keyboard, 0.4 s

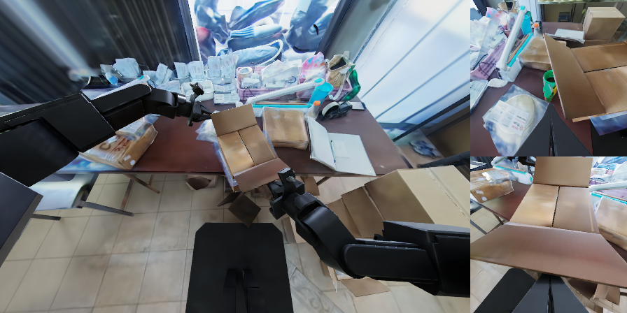R 102 414 141, -43 54 72, 86 -1 51, 0. L -89 393 410, 83 52 19, 20 3 -98, 0. Base. Camera 615, 0 87 50, 100 0 0

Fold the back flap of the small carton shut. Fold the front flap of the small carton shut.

R> a4 r18 w6 k1 l1 L> d29 r24 s22 k2 q1 j3 B 0 0 0.2
